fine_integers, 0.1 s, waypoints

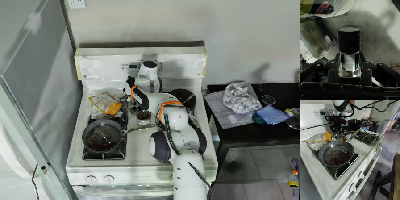R 788 153 25, 9 20 -98, -73 -65 -20, 41. Camera -212 156 1121, 69 -5 -72, -8 -100 0
78830,15291,2520,-26710,11899,-64,4070

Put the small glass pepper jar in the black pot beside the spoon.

78735,15207,2639,-26757,11982,-114,18
